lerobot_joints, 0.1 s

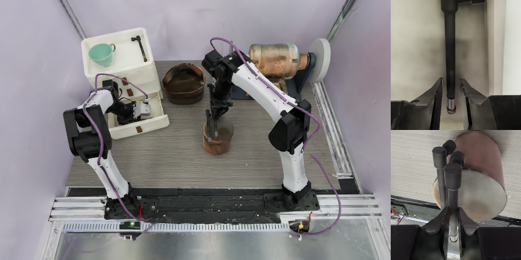R joints 37 119 123 -85 -7 37, 296 -34 183, 6 19 -98, 1 -98 -19, 11. L joints 9 111 77 -48 22 94, 386 332 28, 17 -36 -92, -98 -8 -15, 19. Camera -175 30 909, 49 2 -87, -4 -100 -4
{"right_j1.pos": 36.6, "right_j2.pos": 118.7, "right_j3.pos": 123.2, "right_j4.pos": -85.1, "right_j5.pos": -6.6, "right_j6.pos": 37.1, "right_grip.pos": 12, "left_j1.pos": 9.1, "left_j2.pos": 111.3, "left_j3.pos": 76.7, "left_j4.pos": -48.2, "left_j5.pos": 22.1, "left_j6.pos": 94.3, "left_grip.pos": 22}

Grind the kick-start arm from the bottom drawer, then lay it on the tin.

{"right_j1.pos": 36.3, "right_j2.pos": 116.8, "right_j3.pos": 115.5, "right_j4.pos": -78.8, "right_j5.pos": -6.9, "right_j6.pos": 36.8, "right_grip.pos": 0, "left_j1.pos": 9.2, "left_j2.pos": 111.2, "left_j3.pos": 76.4, "left_j4.pos": -47.4, "left_j5.pos": 22.1, "left_j6.pos": 94.3, "left_grip.pos": 21}
